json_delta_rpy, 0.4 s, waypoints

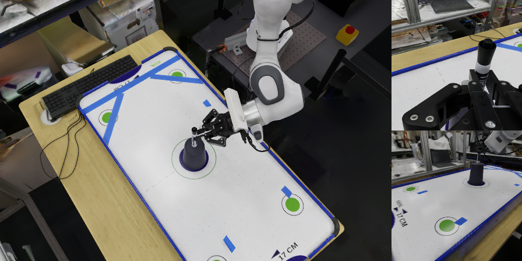R 596 232 277, 78 -47 -42, -51 -86 0, 16. Camera 905 574 1210, -30 -34 -89, -75 66 0

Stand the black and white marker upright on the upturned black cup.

{"arm": {"position": {"x": 3.8, "y": 1.6, "z": -4.6}, "rotation": {"roll": 0.2, "pitch": 0.0, "yaw": -0.2}, "grip": 0.00}}
